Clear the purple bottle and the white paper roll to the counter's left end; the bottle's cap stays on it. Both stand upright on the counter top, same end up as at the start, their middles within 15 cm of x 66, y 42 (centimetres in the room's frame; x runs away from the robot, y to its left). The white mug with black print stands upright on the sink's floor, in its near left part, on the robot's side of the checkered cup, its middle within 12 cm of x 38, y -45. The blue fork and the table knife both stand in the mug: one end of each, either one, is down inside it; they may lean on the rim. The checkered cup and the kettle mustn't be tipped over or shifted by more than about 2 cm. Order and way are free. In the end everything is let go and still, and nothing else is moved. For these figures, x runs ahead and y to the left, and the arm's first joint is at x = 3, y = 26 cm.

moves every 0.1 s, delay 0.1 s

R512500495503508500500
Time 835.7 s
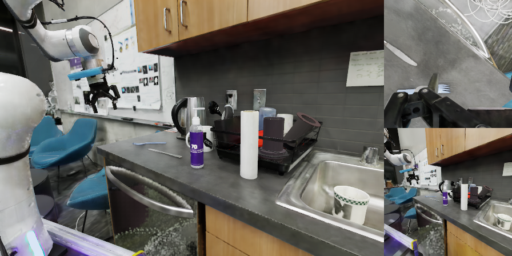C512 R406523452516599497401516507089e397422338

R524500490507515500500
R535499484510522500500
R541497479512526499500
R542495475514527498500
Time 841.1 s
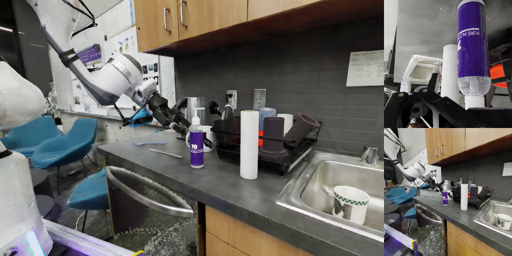C512 R497536407574561473533501594089e391425350

R518526501503499504500
R512520502502499503500
R509515502
R505510502
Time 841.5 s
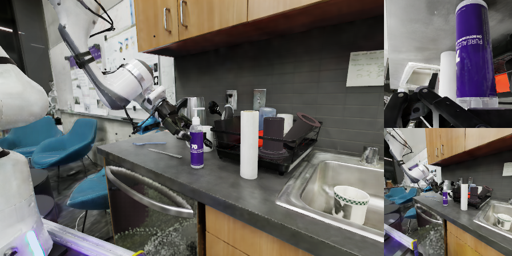C512 R504543406573563474533500594089e404424351

R502508502
R500505501501500501460
R499504500500500501460
R498503500500500501460
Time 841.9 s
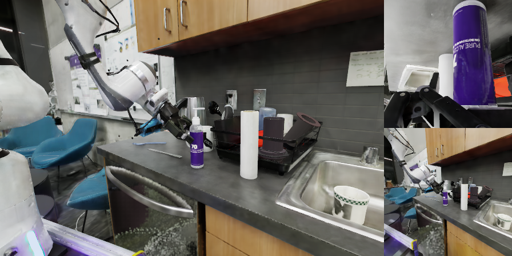C512 R505545406573564475533500594082e408424350

R498502500500500501460
R498503500500499501460
R498503499500500501460
R498503499500500501460
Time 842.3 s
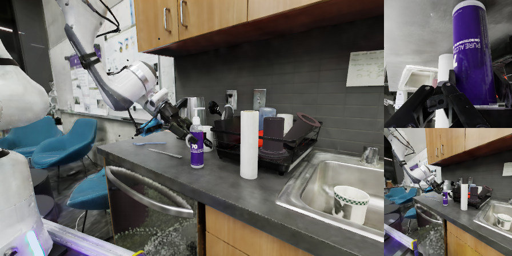C512 R505544406573564475533500594049e408424350

R498503499500500501460
R498503499500500501460
R498503499500500501460
R498503499
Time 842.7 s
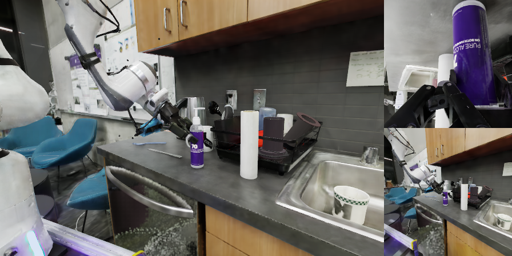C512 R505544406573564475533500594048e408424350

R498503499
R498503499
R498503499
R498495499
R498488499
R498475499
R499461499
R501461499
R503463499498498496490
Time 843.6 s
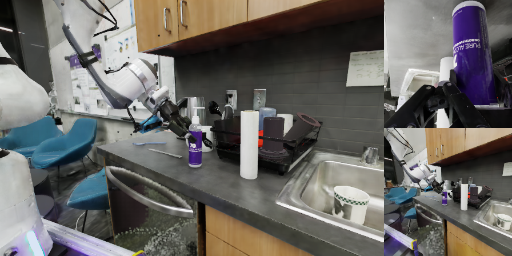C512 R504543406569568474535500594048e405424350

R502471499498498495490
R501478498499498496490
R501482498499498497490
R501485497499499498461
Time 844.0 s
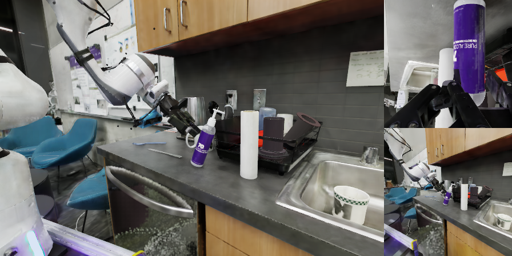C512 R505538407571566475534500594035e399424351

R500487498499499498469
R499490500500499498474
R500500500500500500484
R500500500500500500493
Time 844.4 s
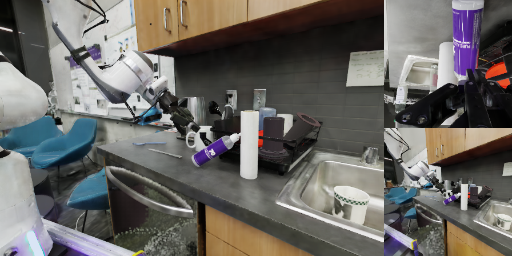C512 R505535406572564475533500594004e395424350

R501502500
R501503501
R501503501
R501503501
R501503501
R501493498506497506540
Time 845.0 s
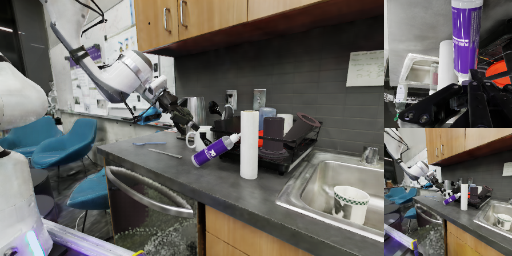C512 R505534406573564475533500595000e393424350

R501483494512495512540
R503471489515492514540
R503462486516490513540
R502466483516488513540
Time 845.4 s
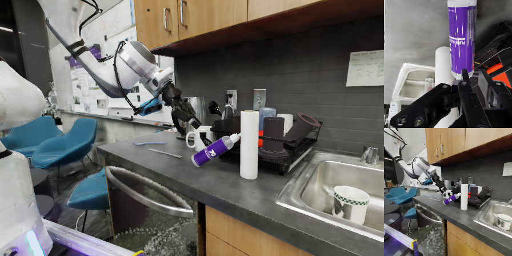C512 R506530405564575486529493596024e390424345

R501474480516487515540
R503486476515486517540
R506496474514485519540
R508507475513484519535
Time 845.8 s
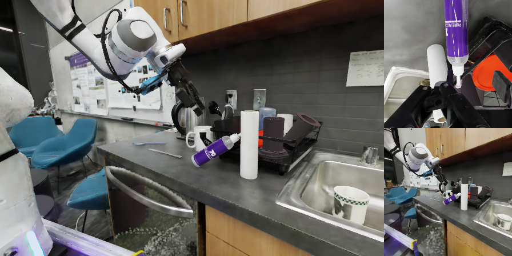C512 R509518399553584509518478596058e386424332

R510515476513483519526
R509525479512482518517
R509532482511481517509
R509538490510481515500
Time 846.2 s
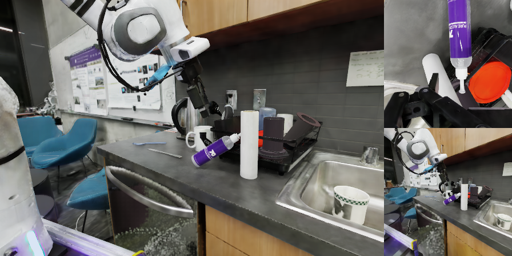C512 R512520391536588531507464593088e394424318

R510541496508482513500
R509533501504486509500
R508530506502488507500
R507527509502489506500
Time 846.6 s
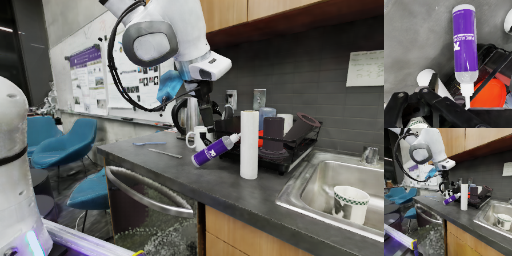C512 R514528388521586546497453588088e404424314

R507525510502490506500
R507522507501491505500
R508519506500492505500
R507516506500493504500
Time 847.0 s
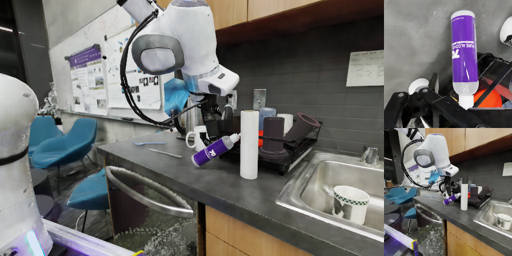C512 R514534390514584553491448585088e411424316

R507515506499494504500
R506514506499494504500
R506514506499494504500
R506513505499495503500
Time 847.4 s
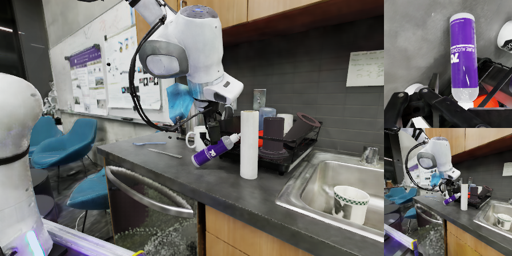C512 R514537392510582556488445582088e414424319

R506510503498496503500
R506508501497497502500
R505505501497498502500
R505504501497498502500
